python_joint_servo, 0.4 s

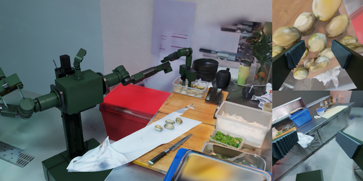R joints 142 32 -52 -119 126 90 62, 262 -470 326, 92 -1 -38, -13 -95 -28, 86. L joints -55 7 23 -97 -100 121 89, 413 718 80, 0 0 -100, -97 23 0, 59. Torso joints 467. Base. Head 48 29. Camera 1639 -790 1067, -68 56 -47, 64 77 0
right.servo_j([2.482, 0.566, -0.915, -2.080, 2.193, 1.579, 1.088])
right.gripper.move(0.086)
left.servo_j([-0.954, 0.119, 0.394, -1.685, -1.751, 2.104, 1.545])
left.gripper.move(0.059)
torso.move(0.467)
base.move(0.000, 0.000, 0.000)
head.move(0.837, 0.501)

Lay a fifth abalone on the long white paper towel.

left.servo_j([-0.949, 0.116, 0.395, -1.690, -1.750, 2.098, 1.545])
